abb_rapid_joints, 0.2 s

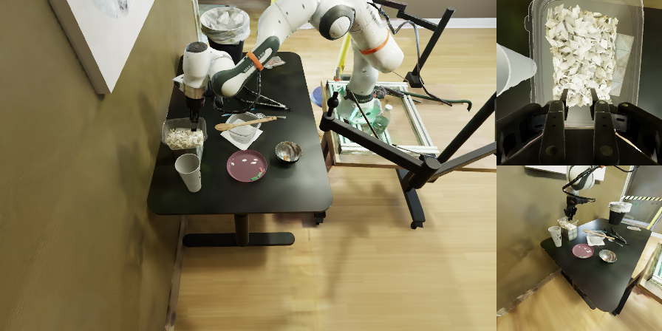R joints 22 42 -2 -80 2 134 7, 729 273 219, 17 7 -98, 20 -98 -4, 29. Camera 464 1075 1037, 3 -60 -80, -100 -5 0
MoveAbsJ [22.3,42.4,-2.4,-80.4,1.8,133.8,7.5], vmax, fine, tool0;
g_MoveTo 28.6;

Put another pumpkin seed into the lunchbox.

MoveAbsJ [23.7,32.6,-2.5,-91.8,0.9,134.1,6.1], vmax, fine, tool0;
g_MoveTo 29.4;
